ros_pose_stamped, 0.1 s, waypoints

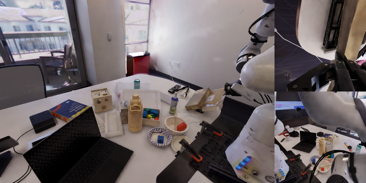R 248 -519 194, 52 -23 -83, 84 30 45, 3. Camera 45 526 662, 65 -59 -48, -66 -75 2
pose: {position: {x: 0.2482, y: -0.5193, z: 0.1936}, orientation: {x: 0.588, y: 0.753, z: 0.072, w: 0.287}}
gripper: {position: 0.0026}

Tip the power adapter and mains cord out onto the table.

pose: {position: {x: 0.2539, y: -0.4977, z: 0.2236}, orientation: {x: 0.606, y: 0.762, z: 0.043, w: 0.226}}
gripper: {position: 0.0004}
